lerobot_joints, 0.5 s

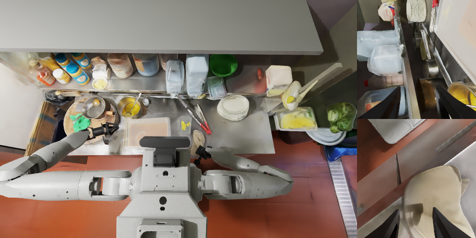R joints 3 -70 56 126 55 -5 51, 217 -222 50, 11 18 -98, 56 80 21, 39. L joints 7 102 -57 -109 -51 -31 -50, 364 379 296, 35 -90 -24, -9 23 -97, 41. Camera 28 -48 1410, 33 0 -94, 0 -100 0
{"right_j1.pos": 3.1, "right_j2.pos": -69.5, "right_j3.pos": 56.2, "right_j4.pos": 126.4, "right_j5.pos": 55.3, "right_j6.pos": -5.1, "right_j7.pos": 51.3, "right_grip.pos": 43, "left_j1.pos": 6.6, "left_j2.pos": 102.0, "left_j3.pos": -56.5, "left_j4.pos": -108.7, "left_j5.pos": -50.5, "left_j6.pos": -30.5, "left_j7.pos": -50.2, "left_grip.pos": 45}

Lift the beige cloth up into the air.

{"right_j1.pos": 4.1, "right_j2.pos": -69.4, "right_j3.pos": 54.9, "right_j4.pos": 126.3, "right_j5.pos": 55.7, "right_j6.pos": -4.8, "right_j7.pos": 51.2, "right_grip.pos": 42, "left_j1.pos": 7.2, "left_j2.pos": 102.0, "left_j3.pos": -57.3, "left_j4.pos": -108.7, "left_j5.pos": -50.6, "left_j6.pos": -30.5, "left_j7.pos": -50.2, "left_grip.pos": 47}
